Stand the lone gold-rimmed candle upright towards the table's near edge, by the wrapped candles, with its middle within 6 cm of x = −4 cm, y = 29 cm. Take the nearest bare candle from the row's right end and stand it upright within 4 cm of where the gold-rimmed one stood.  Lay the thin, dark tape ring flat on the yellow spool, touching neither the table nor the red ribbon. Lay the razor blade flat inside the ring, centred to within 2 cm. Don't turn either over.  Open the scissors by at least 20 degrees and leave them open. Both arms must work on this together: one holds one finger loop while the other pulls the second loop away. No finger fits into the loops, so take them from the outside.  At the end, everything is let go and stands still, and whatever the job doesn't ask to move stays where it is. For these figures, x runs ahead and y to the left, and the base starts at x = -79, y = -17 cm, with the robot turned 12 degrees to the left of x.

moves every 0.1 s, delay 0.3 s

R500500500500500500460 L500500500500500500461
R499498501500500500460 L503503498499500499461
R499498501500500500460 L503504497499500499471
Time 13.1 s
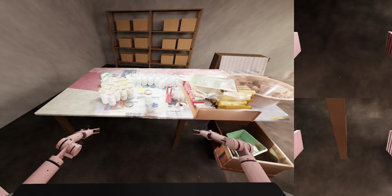C536 R607683382496568574600505501081e613628256 L385681385499565576600499503083e382627257 E500536

R500499501501500500471 L502503498500500499490
R500499500501500500486 L502502498
R499500500500500500495 L502502498
L501502499
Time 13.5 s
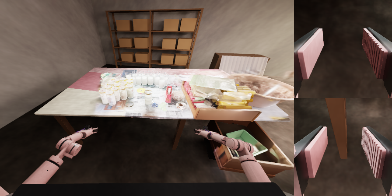C536 R607683382496568573600505501033e612628256 L385680386499565576600499503043e382627257 E500536

hold
hold
hold
hold
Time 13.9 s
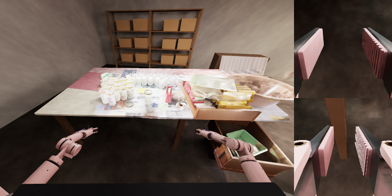C536 R607683382496568574600505501023e612628256 L385680386499565576600498503042e382627257 E500536

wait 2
L505499502499501500500e501500504
L520497507498503499500e503500512
L541493513497507496500e505499522
L561486517496512495500e507498533
L578478518494517495500e510495542
L592470513493521495500e512490549
L600460505494526496500e514486553
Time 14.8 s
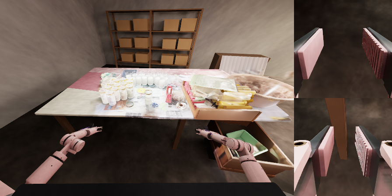C536 R607683382496568574600505501023e612628256 L398679388507568573600494495042e384626263 E500536

L602454492495531499500e515480555
L598449478495535502500e516474556
L588447465496538505500e518468555
L572446456498539508500e518464551
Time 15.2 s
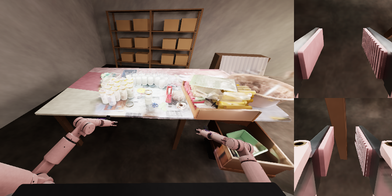C536 R607683382496568574600505501023e612628256 L437667390534575557592487462042e389621283 E500536

L552450450500539511500e517461546
L533456449501538512500e516460540
L517463453502534513500e514461533
L504469460503529513500e512463527
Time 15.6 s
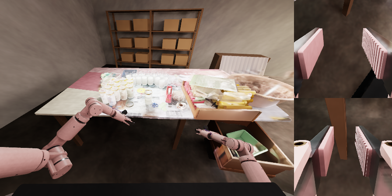C536 R607683382496568574600505501023e612628256 L472646373551582526558490419042e396608305 E500536

L497475469503525512500e510469520
L494482479502518509500e508476514
L496489488501510505500e505486508
L498496496501503502500e502495503
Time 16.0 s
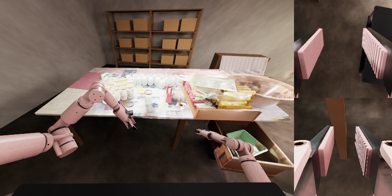C536 R607683382496568574600505501023e612628256 L478632353541591504514499401043e401593318 E500536

hold
hold
hold
hold
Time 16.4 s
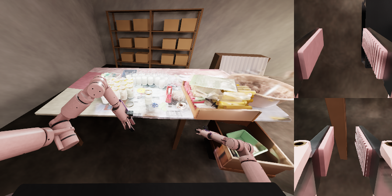C536 R607683382496568574600505501023e612628256 L477628348535594501501501400043e403588321 E500536

R498498501500499499500e501500500
R490495503501496497500e502500502
R479490506503492495500e504499504
R468484508504488493500e505499506
R459480508505485491500e507498509
R451476508506483489500e509497511
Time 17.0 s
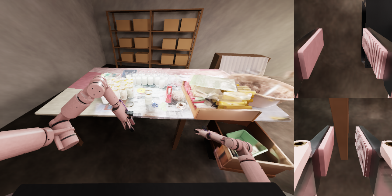C536 R603682383495567574600502505023e613628256 L477628348535594501501501400043e403588321 E500536

R445472505508480487500e510496513
R440469501510478486500e511496514
R437468494511477484500e513494515
R435466488512476483500e514493517
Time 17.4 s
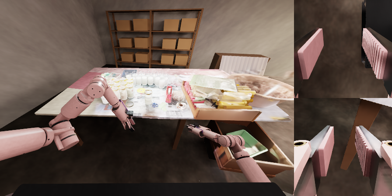C536 R585672386487562577595486528023e616627260 L477628348535594501501501400043e403588321 E500536

R436467481514475484500e515492517
R438468474515475484500e517491517
R441470466515475484500e517489518
R446471459516475485500e518488518
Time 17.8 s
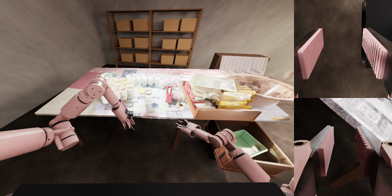C536 R557659383472553580574458553023e622624266 L477628348535594501501501400043e403588321 E500536

R452474454517476485500e519487518
R459478449516477486500e518485518
R466480446515477488500e519484517
R473483445515478490500e519484516
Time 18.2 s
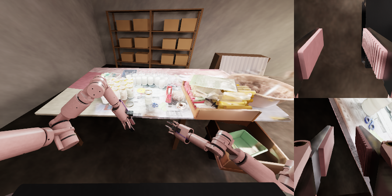C536 R533646367454543578539431561023e629619273 L477628348535594501501501400043e403588321 E500536

R479486446514480491500e517483515
R485488447512482492500e515484515
R491489451511484493500e514484513
R496491455509485494500e513484511
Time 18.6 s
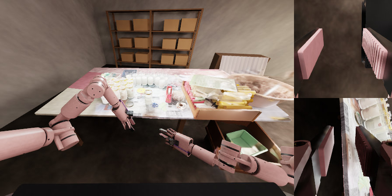C536 R519637344436535568506414550023e637613280 L477628348535594501501501400043e403588321 E500536

R498492460507487495500e512485510
R500494467506490496500e509488508
R501495474505492497500e508490506
R502497481503494498500e507492504
